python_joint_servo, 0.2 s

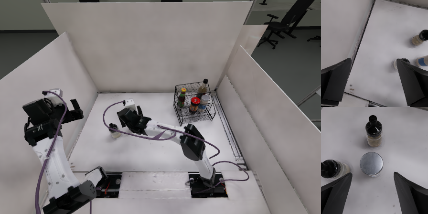R joints 63 118 101 -16 36 21, 334 152 188, 82 32 -48, 36 -93 0, 84. L joints 33 59 80 -49 15 8, 258 426 338, 86 24 -46, 27 -96 0, 92. Camera -126 -36 850, 63 0 -77, -1 -100 -1
right.servo_j([1.092, 2.057, 1.762, -0.272, 0.627, 0.368])
right.gripper.move(0.084)
left.servo_j([0.574, 1.023, 1.400, -0.859, 0.263, 0.147])
left.gripper.move(0.092)

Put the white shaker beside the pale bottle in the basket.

right.servo_j([1.101, 2.077, 1.766, -0.271, 0.643, 0.373])
right.gripper.move(0.085)
